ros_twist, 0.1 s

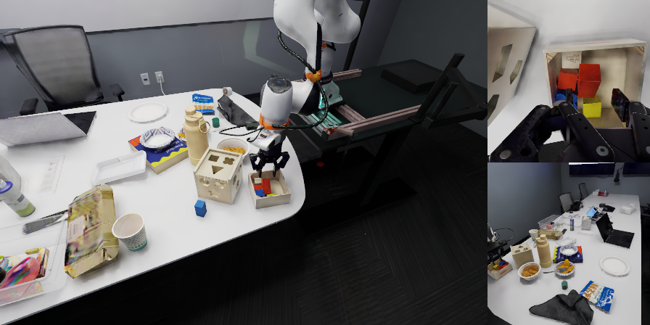R 404 348 100, 4 2 -100, -97 25 -4, 50. Camera 710 888 732, -27 -68 -68, -93 36 0

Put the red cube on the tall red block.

twist: {linear: {x: 0.001, y: -0.003, z: -0.023}, angular: {x: 0.00, y: 0.00, z: 0.00}}
gripper: {position: 0.049}
